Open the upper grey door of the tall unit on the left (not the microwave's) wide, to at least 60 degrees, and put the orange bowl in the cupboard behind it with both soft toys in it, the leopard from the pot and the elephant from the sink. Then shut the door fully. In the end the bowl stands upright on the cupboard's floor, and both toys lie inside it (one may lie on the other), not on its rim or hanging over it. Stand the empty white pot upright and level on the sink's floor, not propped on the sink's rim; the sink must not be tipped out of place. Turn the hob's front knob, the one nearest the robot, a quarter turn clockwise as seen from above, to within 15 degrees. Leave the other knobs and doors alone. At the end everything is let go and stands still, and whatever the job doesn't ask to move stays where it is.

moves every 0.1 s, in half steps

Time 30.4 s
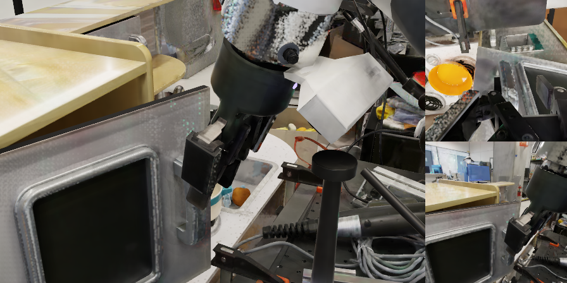C526 R502573368472595515448498414044e613445363

R510362484491504484487
R504354493491504484492
R497356503491504484485
R493364513490506481491
R474402535490506481489
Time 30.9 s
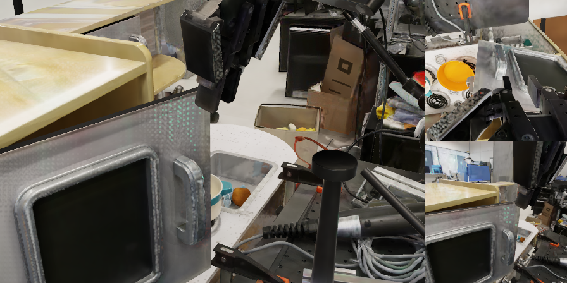C526 R503547367479597509447497416026e630449367

R453438555492506482500
R445472564494506482500
R436498578494506480500
R427512584494506478500
R427518583496504479500
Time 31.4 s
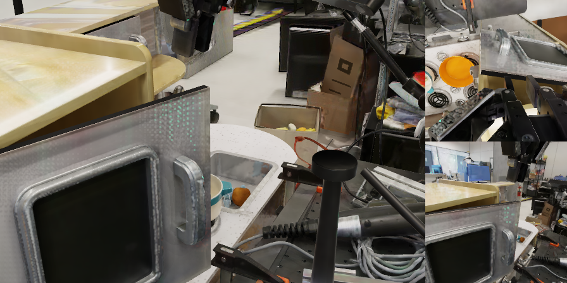C526 R496539377483598504445494417022e624446368

R427518583498504479500
R429518583500504480500
R447540566502504482500
R462564551503504484500
R475590540505502487500
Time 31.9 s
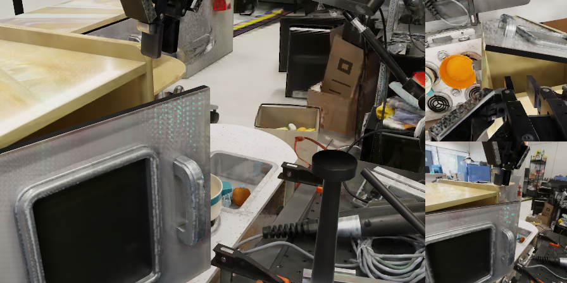C526 R489543384489599500444493418022e610443372

R481604533506502491500
R485596532508502491500
R489594530508502491500
R490588528508502493500
R507564508505502495500
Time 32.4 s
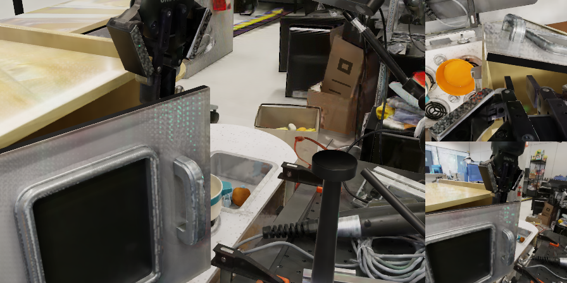C526 R488556385490599500444494417022e603442374

R527544487503504495500
R546526467501504496500
R556512449497504497500
R555504453496506499500
R558502447494506501500
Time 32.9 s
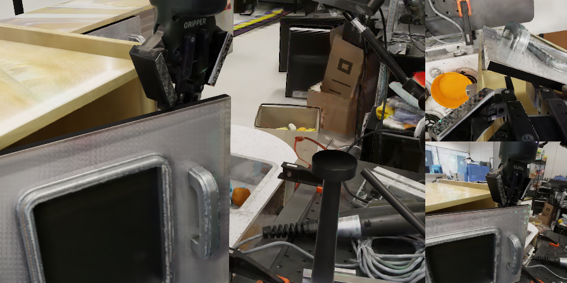C526 R495560376490599497445492417022e607442373

R560502441491506502500
R552504450492506500500
R549506443492504500500
R546506436489504502500
R536506444490504500500
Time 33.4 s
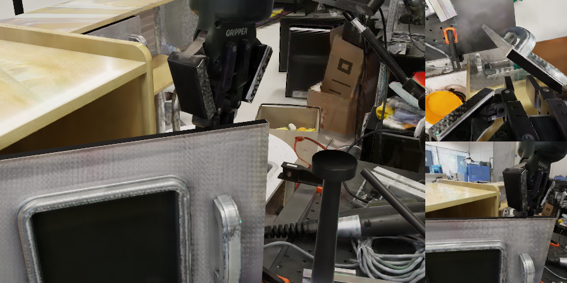C526 R503559364488599489445484418022e618444372

R531506443492504500500
R523506448492504500500
R519506451492504500500
R516508456494504501500
R510508473
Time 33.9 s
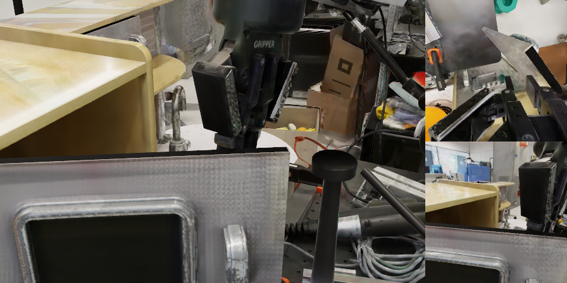C526 R508559353487597482447477418022e623445373

R507506479
R504506480498506500500
R502506480498506500500
R502506480498506498500
R502506482500506498500
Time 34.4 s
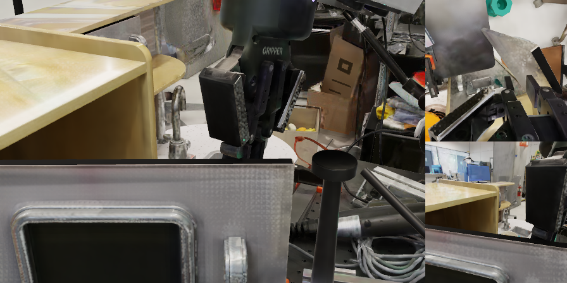C526 R509560349486597479447475419022e624446374

R502506482500506498500
R502506482500506498500
R501506488500506498500
R501506494500506498500
R500506498500508498500
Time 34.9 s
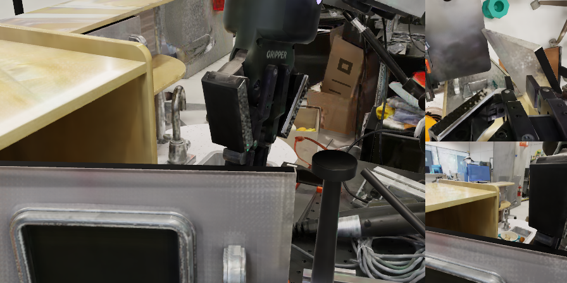C526 R509559346486596478448474419022e624446374

R500506500500508498500
R500506500502506498500
R500506500502506498500
R500504502502506498500
R500504502
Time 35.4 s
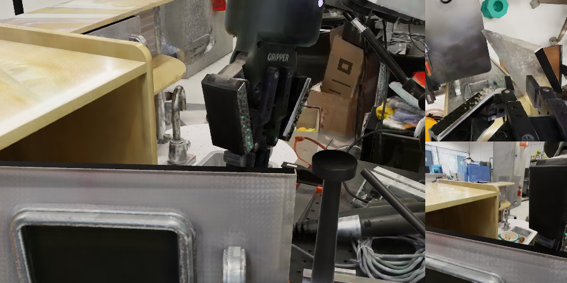C526 R509560346485596478445474421022e624446374

R497502503
R497502505
R497502505
R497502505
R497502505
R501508535506490499500
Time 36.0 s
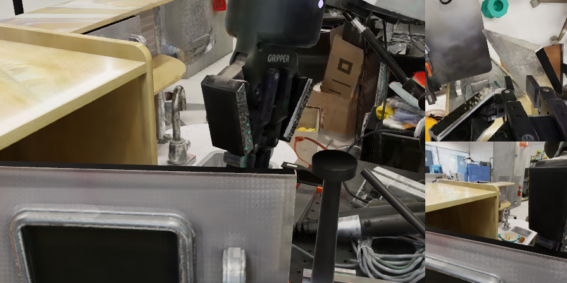C526 R509560346485597479445474421022e624446374

R503512564510480500500
R503512562510478500500
R507514573511474498500
R509514580511470498500
R511516590513466497500
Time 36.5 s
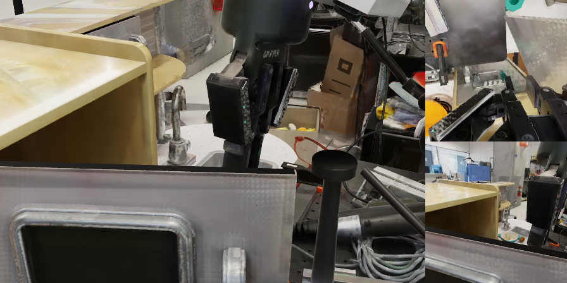C526 R509562359486598484455480413022e624446373

R512512570509474496500
R514512570509474496500
R513514574511470496500
R514518589513466497500
R512514568509474496500
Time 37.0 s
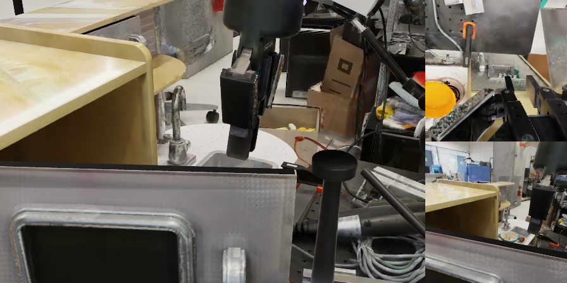C526 R510565373488599490470487406022e623445373

R512516570509474496500
R510518576511470496500
R511522590513466497500
R508520569509474496500
R503524572509472498500
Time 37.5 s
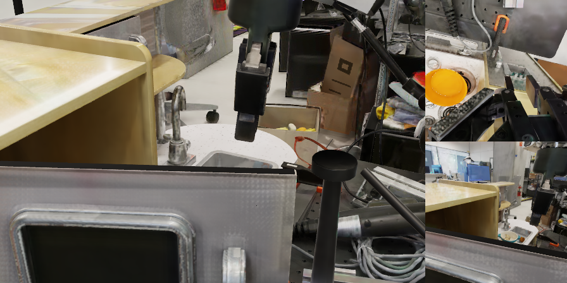C526 R513566387490599495484494401022e622445373

R500528578509470498500
R501532590511466496500
R501530572507474495500
R499534573507472495500
R494538576509470496500
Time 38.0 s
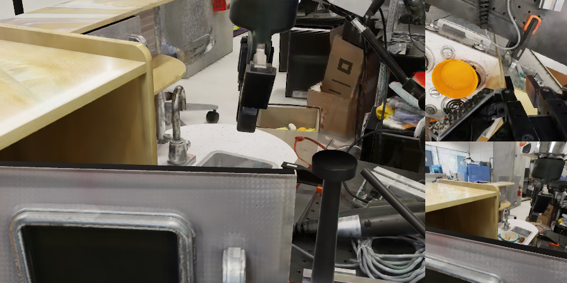C526 R513569400489599500500500400022e618444375

R493540591511466496500
R493534570507474495500
R490540574505472495505
R485542579507468495505
R482548592509464496505
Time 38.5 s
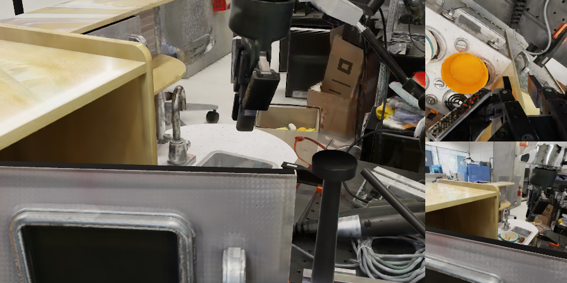C526 R513574412488599503517505402027e610442378

R484542576506474493500
R481548578506474493506
R478552581506470493506
R476560593508466493506
R481552578506472493500
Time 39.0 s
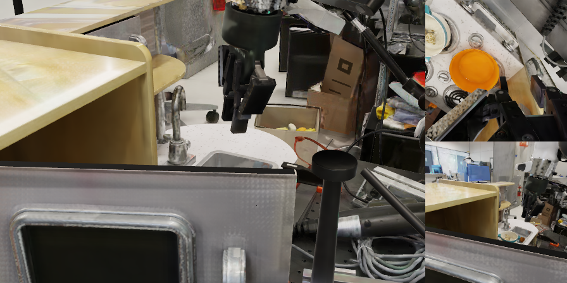C526 R511581424487599505533509406033e599442384

R479558579506472491507
R477562579506470493507
R473566586506466493507
R477556571503476495500
R476562573504476493506
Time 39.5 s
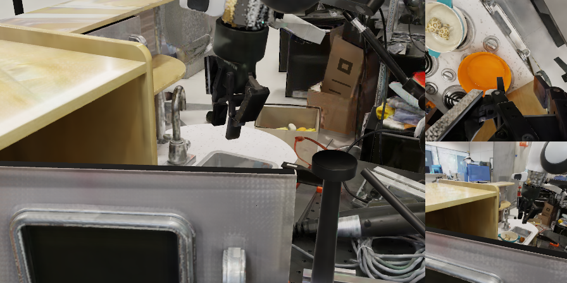C526 R508589436488599506548511413040e585444390

R473564576503472495506
R473570586503468495506
R480560573503476495500
R480564575503476495507
R476566575503472495507
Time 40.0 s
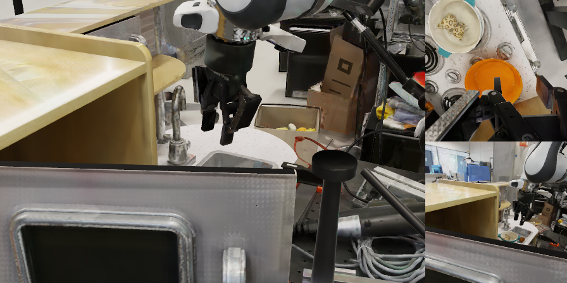C526 R505597448488599506562513422049e572448396

R472570582503468497507
R479560567503476497500
R479566571503476497507
R478570573503472497507
R475574580503468497507
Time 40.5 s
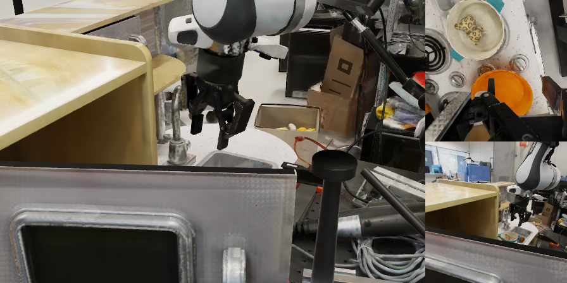C526 R501604459488599507574514434059e563455405

R479564567501476496500
R479568571501476496506
R476572573501472496506
R475576580503466497506
R482566566501474496500
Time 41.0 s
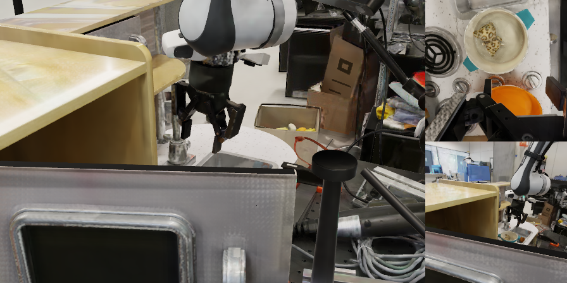C526 R497613471487599507583515447066e558462414

R485578560501478496500
R485584550501480496500
R484584544501480496500
R487582540501482496500
R493568533500486498500
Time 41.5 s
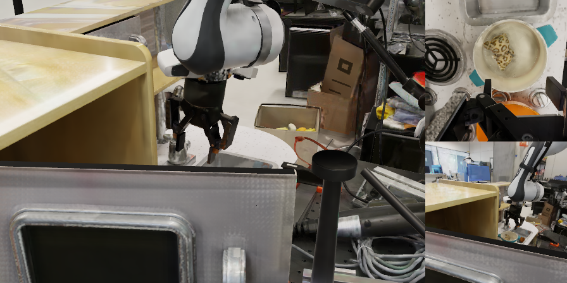C526 R495622478487599506588514454066e554471422

R497562526500488498500
R498554520500490498500
R501550516501492496500
R501548513501494496500
R501548513501494496500
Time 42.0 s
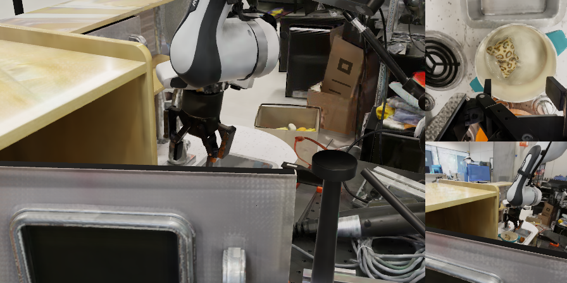C526 R493628480487599506589515456066e552476426

R502548511501494496500
R502548511500494498500
R502546511500494498500
R504540511500494498500
R506534511501494496500
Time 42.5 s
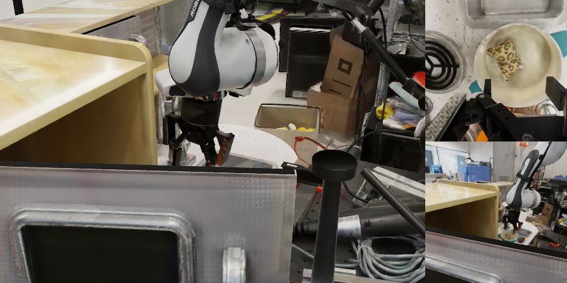C526 R493631480486599506589515456066e551479427

R506528511501494496500
R506526510501494496500
R508524510501494496500
R509526508501494496500
R509524508501496496500
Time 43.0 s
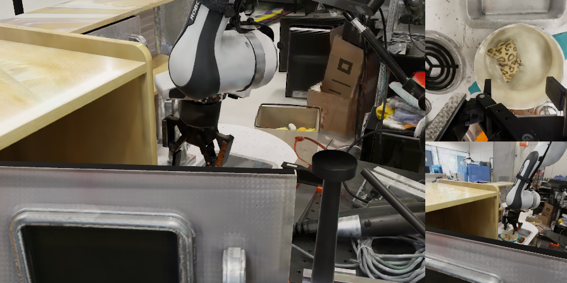C526 R493633480487599506589514457066e550480428

R508518510
R505510507
R501502504
hold
R500494498
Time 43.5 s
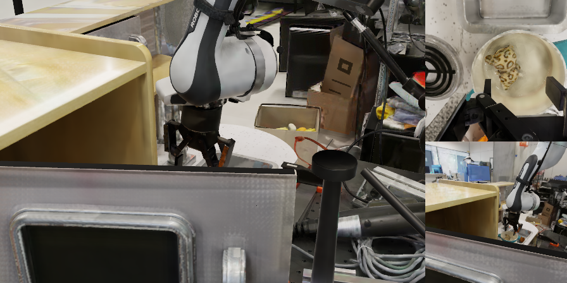C526 R493635481488599507590514458066e549482429

R500494498
R501494496
R501494496
R501494496
R501494496
R501496496
R503496497
R502496498
R502496498
R504496499
R505496497
R505498497
R505498495
R505500495
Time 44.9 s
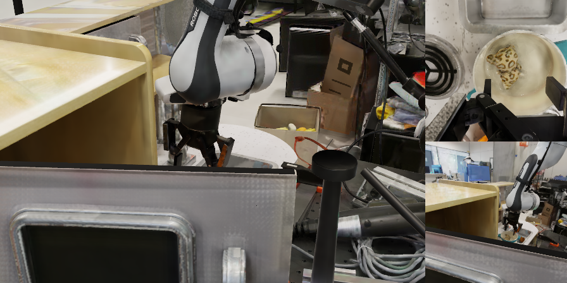C526 R493635481488599507590514458066e549482429

R503500495
hold
hold
hold
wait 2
R491512504503492505494
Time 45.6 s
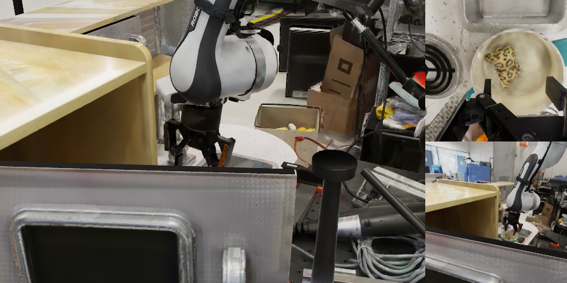C526 R494635481488599507590514459066e549482429

R482526508508484512494
R479542510508484512492
R481556510504486511500
R483562513503492507500
R481558514501494506500
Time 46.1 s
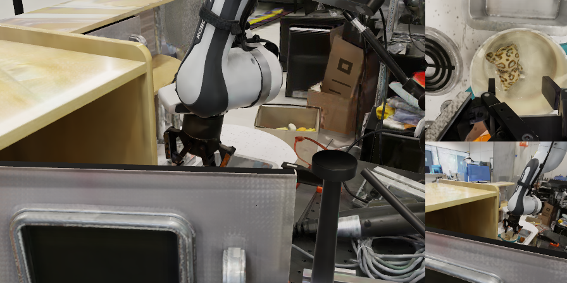C526 R493639480485598509592518465058e550484431

R476550517501496506500
R473544519501496506500
R473542519501496506500
R475540519501496506500
R475542519501498506500
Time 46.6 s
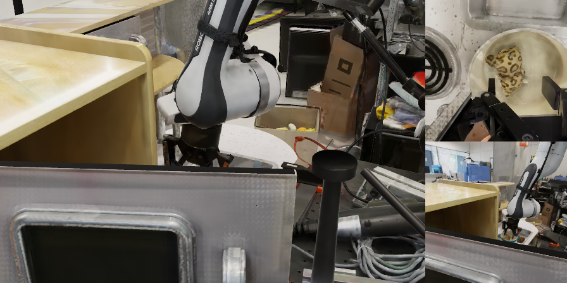C526 R492643481484598509592518466058e548488433

R478540518501498506500
R478534516501498506500
R480530516501498506500
R481524514
R481522514
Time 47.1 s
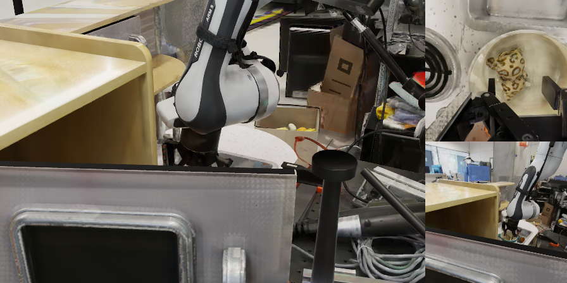C526 R491645481484598510592519466058e548491433

R481522514499498506460
R485522513499498504460
R492518510500498502460
R494512507500500502460
R498504500500500500474
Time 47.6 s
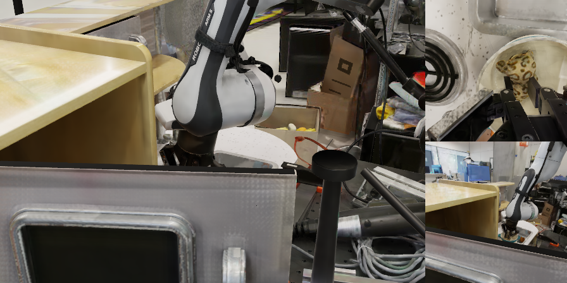C526 R489647484481598510592521467023e548494436

R501506496500500500476
R503506495498500498478
R508508491498500498484
R511510494
R511508494
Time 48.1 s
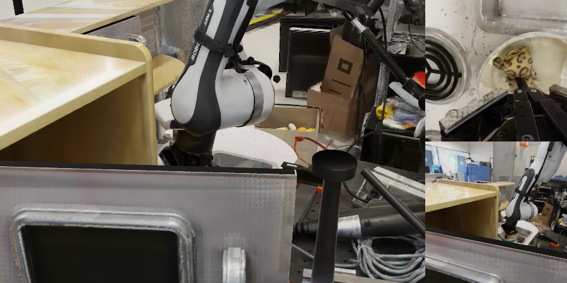C526 R488647484480598510592522467000e548494436

R511508494
R511508494
R511508494
R511508494
R511508494
R511508494
R511508494
R511508494
R511508494
R511508494
R511508494
R511508494
R511508494
R511508494
R511508494
R511508494
R511508494
R511508494
R511508494
R508506491498500498524
R505506487499500496524
R502504482499498496540
R501504478499498496534
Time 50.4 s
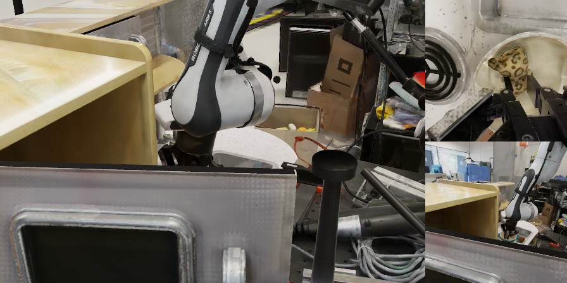C526 R488647483480598510592522467030e548494436

R498500481499498496522
R497498483499498496510
R498500489
R500508490
R500514490
R500512492
R500518490
R500524490
R502530490
R502532490
R502532490
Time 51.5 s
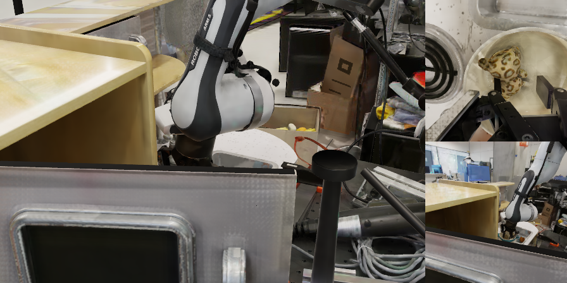C526 R488648482481598509592521468046e548495436

R502532490
R502530490
R502530490
R502530490
R502530490
R502530490
R502530490
R502530490
R502530490
R502530490
R502530490
R502530490
R504510491
R504490493
R502490490504494499500
R501490486508486500500
R499492484512478501500
R498496479514474501500
R500496480510480500500
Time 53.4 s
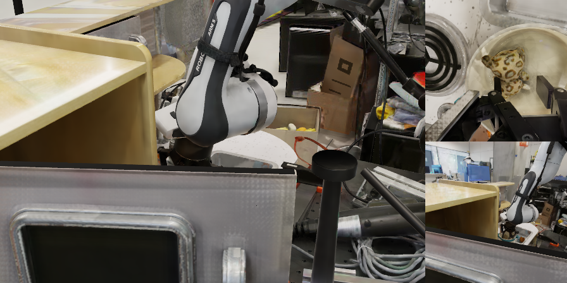C526 R486648482478597512595524479046e548495436

R504496482506488499500
R508494483502494498500
R508494483
R510494484
R510494484
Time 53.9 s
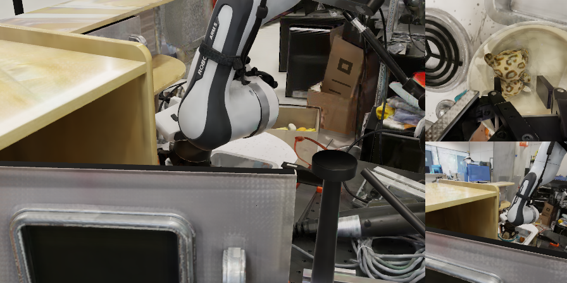C526 R486649482477597513595525482046e547496436

R509494486
R509494488
R508492490
R508492491
R508492493
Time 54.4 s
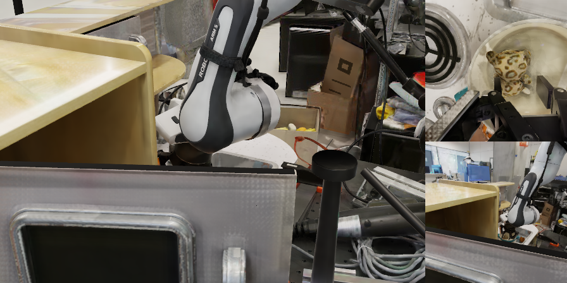C526 R487649480478597513596524483046e547496436

R505492497
R504492501
R499490504
R494488509
R492488509
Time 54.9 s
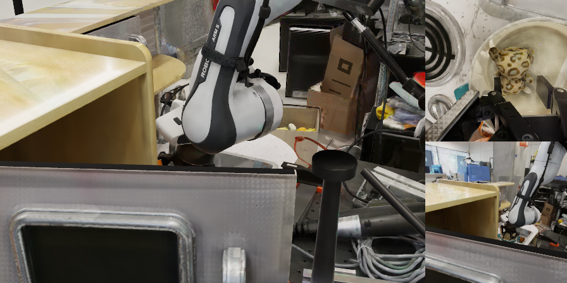C526 R488649479479597513596523484046e547495435

R492490507
R495494503
hold
hold
hold
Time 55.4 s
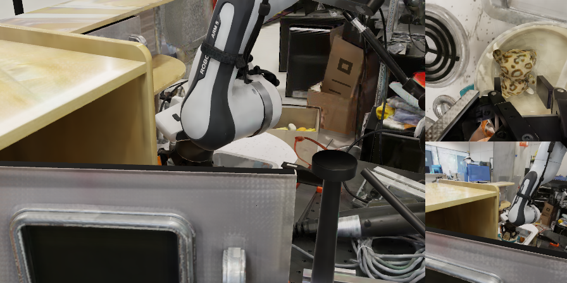C526 R487648480478597513596524483046e547494435

hold
R498504498
R499506494
R497510493
R497512493
R498516498
R498520500
R497524503
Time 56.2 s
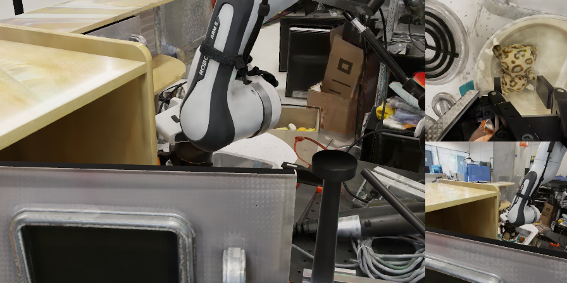C526 R487648479479597513596523483046e547494435

R497528503
R497526505
R494524507
R492520509
R492518509
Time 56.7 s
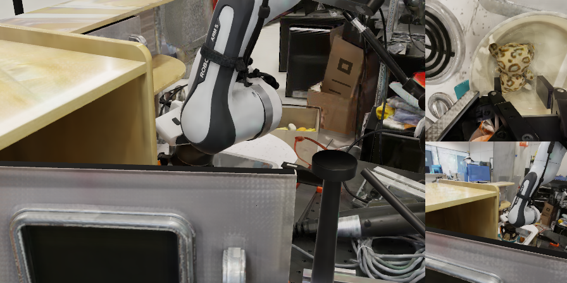C526 R488649478479597512596523483046e547495435

R492518509
R492518509
R492518510
R492516510
R492510509
R495504505
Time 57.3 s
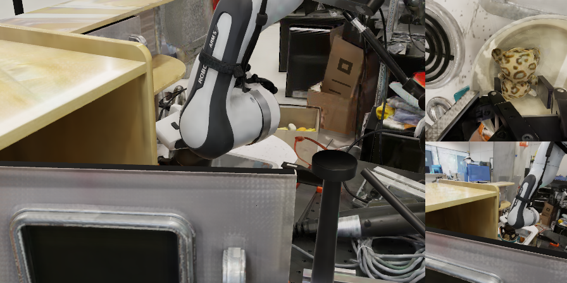C526 R487651479479597513596523483046e546497435

hold
hold
hold
R500498500502500500460
R500498500502500500460
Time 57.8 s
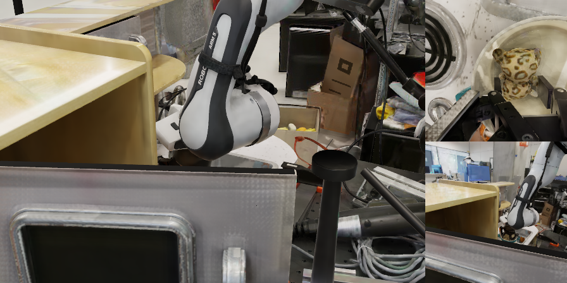C526 R486651479478597513596524483042e546498435

R500498498500500500460
R502498498500500498462
R502498498500500500462
R502498498500500500463
hold
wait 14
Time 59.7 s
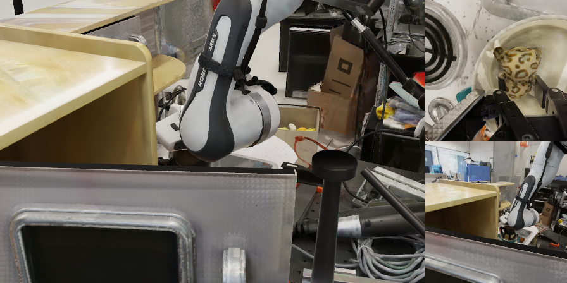C526 R486651479478597514596524483037e546497435

R510472492
R519446488
R529406480
R534374475
R528370445489506502490
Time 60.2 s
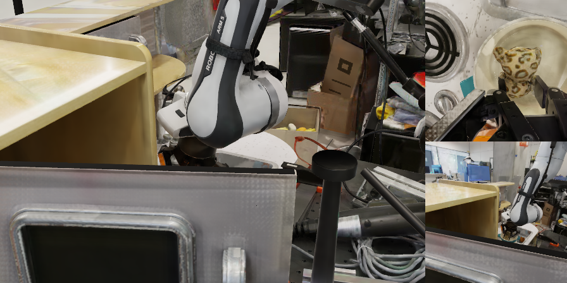C526 R489642478477596515595525483037e549489433

R520378416478510506490
R506414395470514508490
R496446393465516509490
R495472417470514508490
R479490424470516508490
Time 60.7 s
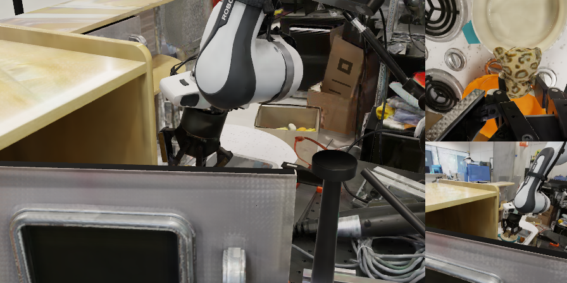C526 R489629461472596501592527471037e560476433

R463500427469518510490
R458504438472516508490
R445512443474516509490
R439520452474516509490
R437524460476516509490
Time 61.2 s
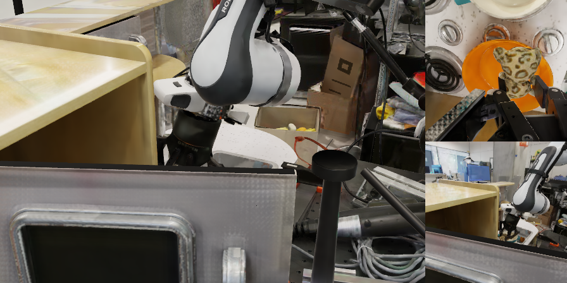C526 R484629448468594489588526460037e564478437

R434522472478514509490
R444520486482512506490
R446518493484512507490
R452514494485510505490
R452512494487510505490
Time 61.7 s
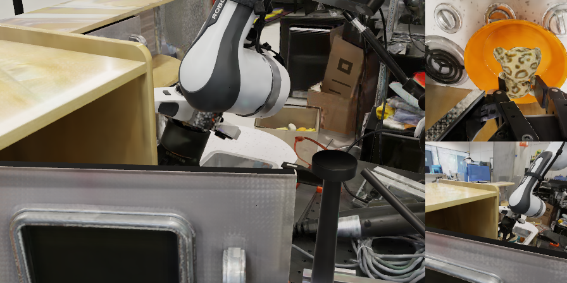C526 R478631444464592484585525454037e563483441

R456510495487510505490
R458510495487508505490
R458510495487508505490
R458510495487508505490
R464508498489508504490
